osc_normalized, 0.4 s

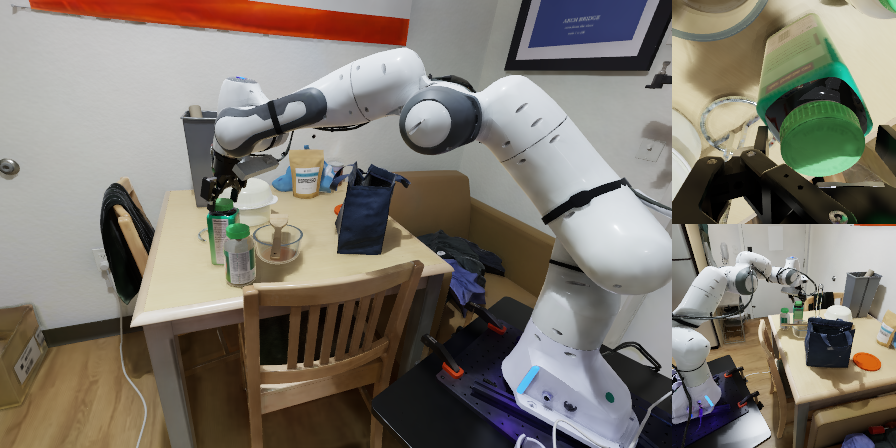R 782 307 180, 27 10 -96, -36 93 -1, 80. Camera -55 644 537, 67 -62 -42, -66 -75 7

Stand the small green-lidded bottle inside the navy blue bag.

[-0.030, -0.015, 0.114, -0.001, 0.003, 0.000, -0.82]
